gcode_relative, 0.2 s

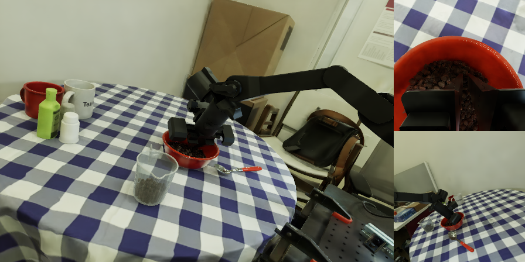R 576 -147 33, 35 -32 -88, -67 -74 0, 7. Camera 364 431 338, 32 -87 -38, -85 -44 29

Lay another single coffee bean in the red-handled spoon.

G91 G1 X0.0 Y0.0 Z0.0 A0.0 B0.0 C0.0 S0.0
